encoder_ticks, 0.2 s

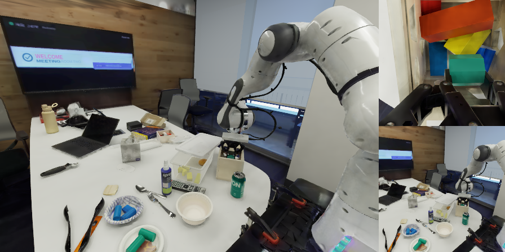R joints -19 46 -7 -109 10 155 22, 544 -271 102, 0 0 -100, 83 56 0, 40. Camera 43 505 609, 71 -62 -34, -65 -76 3
1828,2576,1970,805,2164,3809,2296,40

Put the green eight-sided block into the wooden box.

1828,2577,1969,805,2164,3812,2295,1
